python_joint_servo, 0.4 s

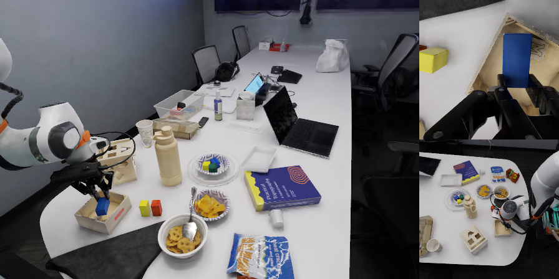R joints 51 25 -19 -146 4 167 -5, 384 189 105, 2 -13 -99, -55 83 -12, 29. Camera 36 -407 677, 76 38 -53, 42 -91 -4
arm.servo_j([0.890, 0.435, -0.340, -2.548, 0.064, 2.917, -0.084])
arm.gripper.move(0.029)

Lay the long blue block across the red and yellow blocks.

arm.servo_j([0.710, 0.341, -0.280, -2.622, -0.065, 2.978, -0.452])
arm.gripper.move(0.000)
